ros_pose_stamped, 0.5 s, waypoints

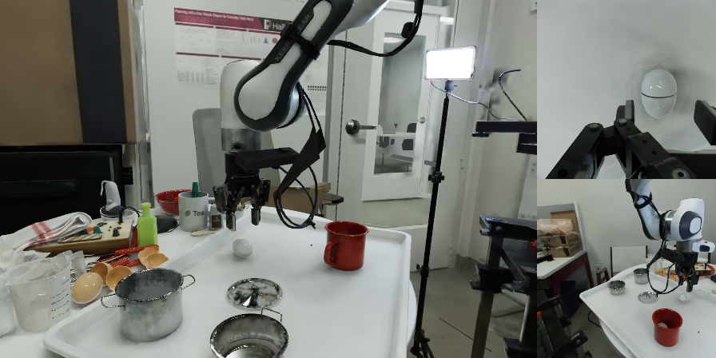R 665 -133 81, -1 -2 -100, 49 87 -2, 59. Camera 345 485 323, 38 -90 -20, -92 -39 1
pose: {position: {x: 0.6653, y: -0.1326, z: 0.0807}, orientation: {x: -0.254, y: -0.967, z: 0.010, w: 0.004}}
gripper: {position: 0.0586}

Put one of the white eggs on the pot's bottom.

pose: {position: {x: 0.6657, y: -0.1317, z: 0.0281}, orientation: {x: -0.220, y: -0.975, z: 0.000, w: 0.002}}
gripper: {position: 0.0584}
